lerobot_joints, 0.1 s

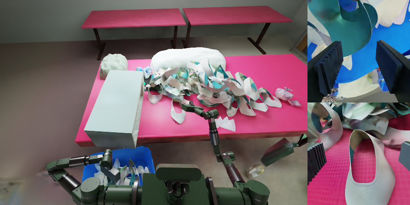R joints 146 -83 -104 -85 26 78 22, 708 -171 163, 79 33 -51, 16 -92 -36, 86. L joints 32 33 -11 -141 -90 99 -50, 134 399 -32, -40 5 -91, -51 -84 18, 40. Camera -101 76 1132, 65 2 -76, 2 -100 -1
{"right_j1.pos": 145.9, "right_j2.pos": -83.4, "right_j3.pos": -104.3, "right_j4.pos": -84.7, "right_j5.pos": 25.5, "right_j6.pos": 77.8, "right_j7.pos": 22.5, "right_grip.pos": 100, "left_j1.pos": 31.9, "left_j2.pos": 32.6, "left_j3.pos": -10.8, "left_j4.pos": -140.7, "left_j5.pos": -89.8, "left_j6.pos": 98.6, "left_j7.pos": -50.1, "left_grip.pos": 46}

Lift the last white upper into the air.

{"right_j1.pos": 151.5, "right_j2.pos": -86.7, "right_j3.pos": -114.1, "right_j4.pos": -75.0, "right_j5.pos": 16.0, "right_j6.pos": 79.4, "right_j7.pos": 13.0, "right_grip.pos": 100, "left_j1.pos": 32.2, "left_j2.pos": 32.5, "left_j3.pos": -10.6, "left_j4.pos": -140.9, "left_j5.pos": -89.3, "left_j6.pos": 98.5, "left_j7.pos": -50.4, "left_grip.pos": 46}
